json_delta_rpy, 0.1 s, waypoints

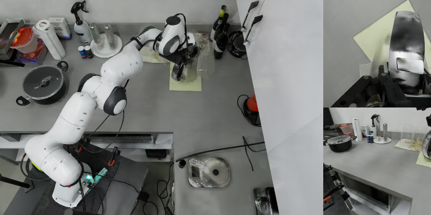R 777 -291 222, 10 -17 -98, 29 95 -13, 39. Camera -71 -490 1360, 42 16 -89, 36 -93 0

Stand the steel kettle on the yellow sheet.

{"arm": {"position": {"x": -3.3, "y": -2.1, "z": -0.5}, "rotation": {"roll": -0.2, "pitch": 0.4, "yaw": 0.2}, "grip": 0.00}}
